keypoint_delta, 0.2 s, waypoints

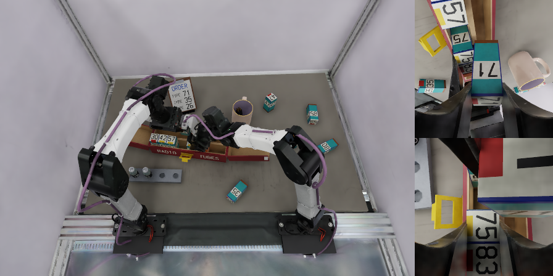R -102 878 467, -81 57 15, 17 -1 98, 35. L -139 778 493, 17 96 23, 20 -26 95, 36. Camera 965, -4 87 49, 100 5 0

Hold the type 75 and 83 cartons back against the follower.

R516495498506507506502508485 L500496499491503493500498514
